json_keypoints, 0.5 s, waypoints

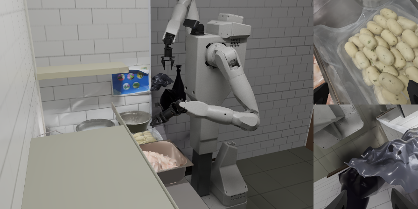R 216 -219 450, 1 2 -100, 87 -50 0, 49. L 480 181 197, 76 -29 -58, -55 -76 -35, 89. Camera 1023 1691 913, -33 -88 -34, -94 35 0
{"right": {"points": [215.5, -220.5, 569.9, 186.6, -201.5, 449.9, 246.4, -235.7, 449.9]}, "left": {"points": [387.9, 215.6, 266.7, 449.6, 139.7, 178.4, 509.5, 222.5, 216.3]}}

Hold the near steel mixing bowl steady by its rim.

{"right": {"points": [238.0, -138.2, 538.9, 203.2, -128.9, 419.2, 270.4, -147.5, 418.5]}, "left": {"points": [474.8, 140.1, 314.5, 487.6, 83.9, 196.0, 582.0, 106.2, 245.6]}}
